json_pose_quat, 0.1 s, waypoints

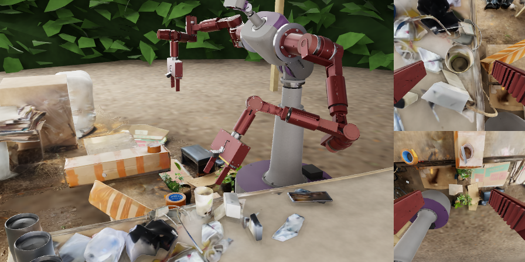R 378 -411 535, -1 0 -100, 0 -100 0, 92. L 519 526 433, 54 2 -84, 4 -100 1, 92. Camera 997 1680 1058, -32 -88 -34, -94 34 0
{"right": {"position": [0.378, -0.411, 0.535], "rotation": [0.002, 1.000, -0.002, -0.003], "gripper": 0.092}, "left": {"position": [0.519, 0.526, 0.433], "rotation": [0.004, -0.960, -0.022, -0.279], "gripper": 0.092}}

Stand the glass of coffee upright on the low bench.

{"right": {"position": [0.381, -0.410, 0.538], "rotation": [0.002, 1.000, -0.001, -0.003]}, "left": {"position": [0.538, 0.530, 0.388], "rotation": [0.004, -0.961, -0.021, -0.277]}}
